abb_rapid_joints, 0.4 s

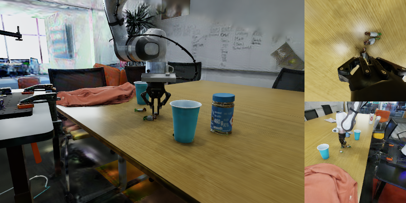R joints -16 55 11 -102 -24 155 -48, 614 -31 17, 0 0 -100, -86 51 0, 17. Camera 158 -759 267, 50 83 -23, 86 -51 0
MoveAbsJ [-15.9,55.0,11.5,-102.1,-23.5,155.3,-48.5], vmax, fine, tool0;
g_MoveTo 16.8;

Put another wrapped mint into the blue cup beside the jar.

MoveAbsJ [-21.0,46.6,13.1,-108.1,-21.2,153.0,-49.1], vmax, fine, tool0;
g_MoveTo 0.0;
